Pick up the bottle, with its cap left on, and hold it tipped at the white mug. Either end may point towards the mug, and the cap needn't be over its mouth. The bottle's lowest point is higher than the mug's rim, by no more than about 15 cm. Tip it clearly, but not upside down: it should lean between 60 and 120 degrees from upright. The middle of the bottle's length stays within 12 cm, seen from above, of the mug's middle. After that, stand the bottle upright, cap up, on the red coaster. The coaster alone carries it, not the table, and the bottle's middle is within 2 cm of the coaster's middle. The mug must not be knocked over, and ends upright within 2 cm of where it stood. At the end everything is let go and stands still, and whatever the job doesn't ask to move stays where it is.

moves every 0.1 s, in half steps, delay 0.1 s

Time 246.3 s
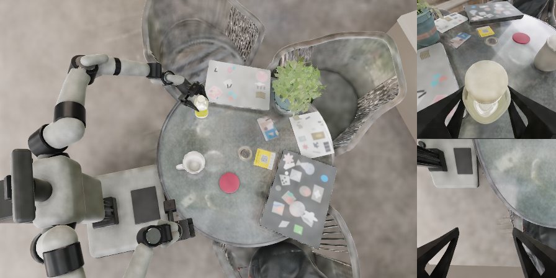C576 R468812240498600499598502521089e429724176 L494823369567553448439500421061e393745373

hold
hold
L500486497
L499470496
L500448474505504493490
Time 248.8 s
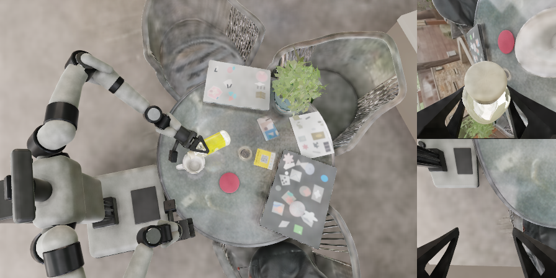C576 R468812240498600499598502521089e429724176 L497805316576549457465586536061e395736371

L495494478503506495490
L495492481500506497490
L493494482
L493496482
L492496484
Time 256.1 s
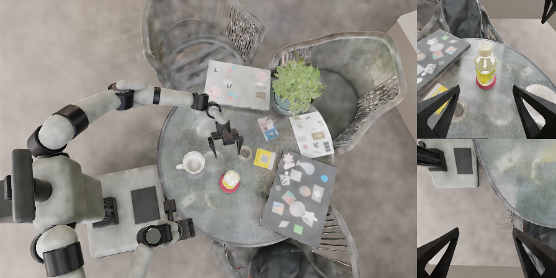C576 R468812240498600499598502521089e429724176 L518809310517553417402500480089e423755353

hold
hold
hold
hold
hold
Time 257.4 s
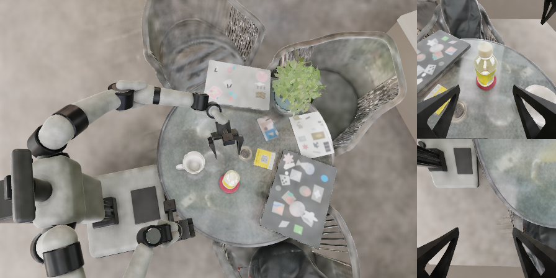C576 R468812240498600499598502521089e429724176 L518809310517553417402500480089e423755353

done
